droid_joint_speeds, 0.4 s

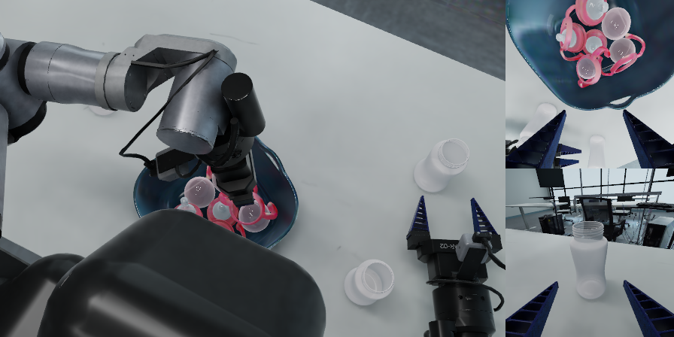R joints 1 -30 5 -82 41 -26 -24, 464 -266 88, 91 40 -13, 40 -92 -2, 89. L joints -68 51 -53 -117 78 89 -113, 323 64 186, 1 -14 -99, 82 57 -7, 75. Camera 90 -62 1037, 28 14 -95, 44 -90 0

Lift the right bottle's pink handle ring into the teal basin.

[0.02, -0.01, 0.01, -0.06, 0.01, 0.07, 0.03, 0.13, -0.04, 0.03, -0.04, 0.00, 0.03, -0.03, -0.01, 0.26]
